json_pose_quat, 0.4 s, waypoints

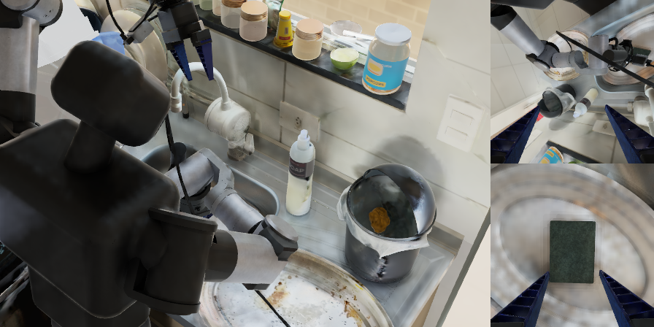R 316 78 59, 17 31 -93, 88 -47 0, 79. L 330 25 549, -21 -49 -84, 27 80 -53, 103. Camera -408 -661 1285, 57 43 -70, 61 -79 0
{"right": {"position": [0.316, 0.078, 0.059], "rotation": [0.092, -0.842, -0.508, -0.157], "gripper": 0.079}, "left": {"position": [0.330, 0.025, 0.549], "rotation": [0.066, -0.161, -0.947, 0.271], "gripper": 0.103}}

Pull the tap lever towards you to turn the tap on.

{"right": {"position": [0.318, 0.078, 0.072], "rotation": [0.095, -0.844, -0.504, -0.159], "gripper": 0.002}, "left": {"position": [0.330, 0.025, 0.550]}}
